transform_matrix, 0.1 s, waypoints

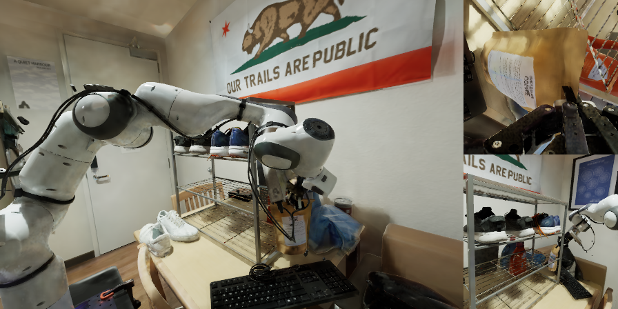R 659 -316 267, 46 49 -74, 49 56 67, 3. Camera 86 -651 527, 67 73 -12, 73 -68 -7
matrix: -0.740 0.487 0.463 0.659 0.672 0.556 0.489 -0.316 -0.019 0.674 -0.739 0.267; gripper: 0.003

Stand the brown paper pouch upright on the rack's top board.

matrix: -0.734 0.496 0.464 0.654 0.679 0.540 0.498 -0.311 -0.003 0.680 -0.733 0.280; gripper: 0.000
